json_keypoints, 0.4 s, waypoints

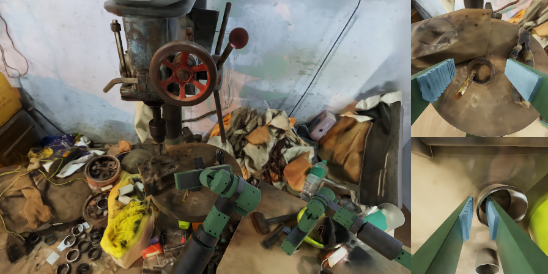R 475 -185 22, 0 0 -100, 57 -82 0, 18. L 602 193 351, 69 12 -71, 17 -99 0, 73. Camera 110 236 918, 77 -11 -63, -10 -99 4
{"right": {"points": [475.5, -184.9, 141.9, 464.0, -168.8, 22.0, 485.9, -200.5, 21.8]}, "left": {"points": [518.5, 177.8, 435.6, 609.7, 146.6, 350.3, 593.9, 238.4, 350.7]}}

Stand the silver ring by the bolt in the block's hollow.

{"right": {"points": [475.6, -183.6, 145.4, 469.3, -175.5, 25.4, 480.7, -191.9, 25.4]}, "left": {"points": [514.3, 177.1, 436.9, 605.2, 145.0, 351.7, 592.7, 236.6, 354.1]}}
